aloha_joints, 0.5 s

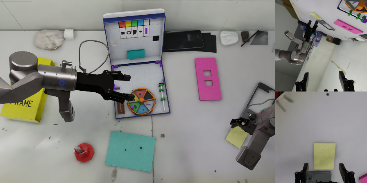R joints 100 83 -123 -113 -17 -24 67, 301 -359 49, -1 0 -100, 58 82 0, 70. L joints -87 56 104 -98 89 -15 43, 388 21 238, 0 -94 -33, 89 15 -43, 69. Camera 149 -1 863, 34 -1 -94, 0 -100 1
[-1.518, 0.975, 1.813, -1.717, 1.558, -0.260, 0.750, 0.99, 1.743, 1.442, -2.146, -1.965, -0.303, -0.413, 1.172, 0.99]

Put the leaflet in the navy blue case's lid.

[-1.348, 0.925, 1.805, -1.604, 1.695, 0.240, 0.841, 1.00, 1.748, 1.442, -2.146, -1.965, -0.302, -0.416, 1.172, 1.00]
